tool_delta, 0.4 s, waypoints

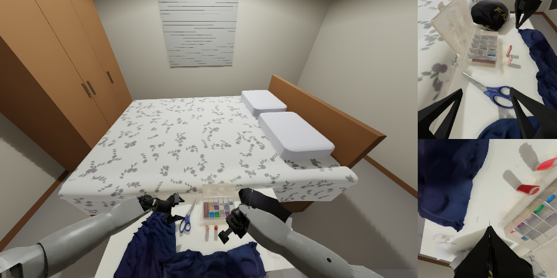R 134 800 221, 0 100 0, -59 -1 81, 1. L -151 776 311, 78 62 11, 14 0 -99, 89. Base. Camera 879, 0 64 77, 100 0 0

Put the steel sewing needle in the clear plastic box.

R459551501499498452499 L500500500500500500501 B500500500
